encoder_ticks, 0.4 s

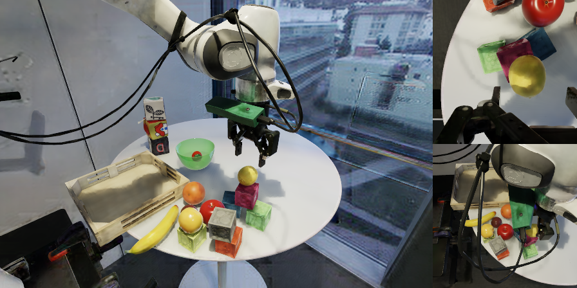R joints -9 19 -9 -109 4 128 -19, 593 -184 187, 0 0 -100, -1 100 0, 75. Camera 182 -487 510, 60 63 -48, 72 -69 -1
1944,2261,1948,805,2094,3504,1829,75

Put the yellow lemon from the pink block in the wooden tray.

1943,2311,1951,775,2107,3584,1820,75
